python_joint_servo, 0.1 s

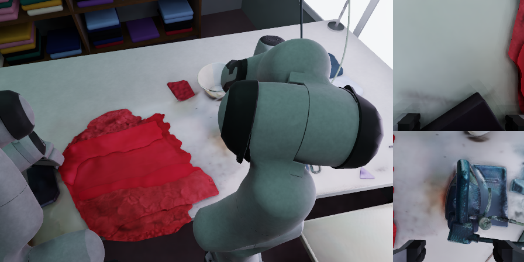R joints -5 -6 -20 -143 -3 137 4, 418 -420 241, 0 0 -100, 33 -94 0, 65. L joints 11 34 9 -128 -17 159 97, 483 420 14, -3 -3 -100, -31 -95 4, 78. Camera -150 -72 979, 56 -13 -82, -22 -97 0
right.servo_j([-0.082, -0.110, -0.345, -2.495, -0.057, 2.393, 0.065])
right.gripper.move(0.065)
left.servo_j([0.194, 0.597, 0.150, -2.235, -0.295, 2.779, 1.699])
left.gripper.move(0.078)

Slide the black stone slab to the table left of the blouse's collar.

right.gripper.move(0.068)
left.servo_j([0.230, 0.516, 0.115, -2.385, -0.339, 2.850, 1.733])
